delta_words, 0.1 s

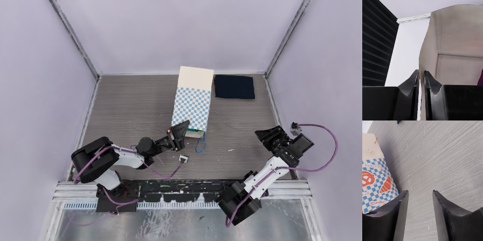R 354 798 379, -8 47 88, 67 68 -30, 35. L 14 691 380, 90 -31 31, 15 89 44, 8. Camera 972, -2 87 50, 100 2 0

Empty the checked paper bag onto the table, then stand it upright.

R right 0 tipaway 0 open 1 L left 21 down 25 away 3 tipaway 3 ccw 9 tipleft 5 close 8
